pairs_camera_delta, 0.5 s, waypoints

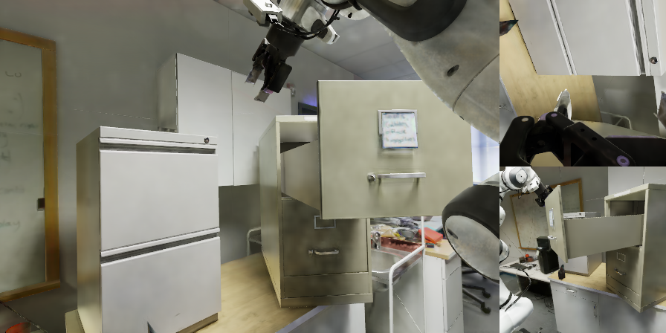R 10 -180 587, -48 68 56, -23 -71 66, 84. Camera 555, -3 -100 2

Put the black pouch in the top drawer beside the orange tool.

position x=-38 y=+66 z=+6 rotation rx=-3.1 ry=+2.0 rz=-6.9
